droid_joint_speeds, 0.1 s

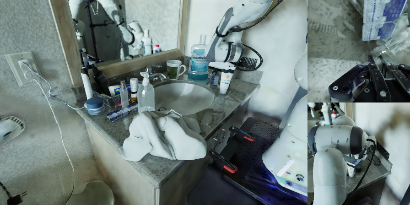R joints -30 32 -12 -122 16 185 14, 494 -490 19, 33 -42 -85, 91 38 17, 15. Camera 85 544 382, 60 -62 -51, -72 -69 0

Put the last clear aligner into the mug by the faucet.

[0.08, 0.00, -0.08, 0.00, 0.03, -0.02, 0.04, 0.82]
